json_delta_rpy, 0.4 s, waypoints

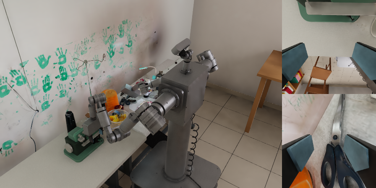R 652 -188 43, 69 -2 -73, -60 -57 -56, 54. L 384 424 172, -3 2 -100, 3 -100 -2, 82. Camera -546 1206 1314, 49 -67 -56, -81 -59 0

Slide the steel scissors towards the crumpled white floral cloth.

{"right": {"position": {"x": -17.9, "y": 5.6, "z": 20.9}, "rotation": {"roll": -5.3, "pitch": 0.3, "yaw": 6.0}, "grip": 0.58}, "left": {"position": {"x": 1.1, "y": -2.0, "z": 0.8}, "rotation": {"roll": -0.1, "pitch": -0.1, "yaw": 0.0}}}
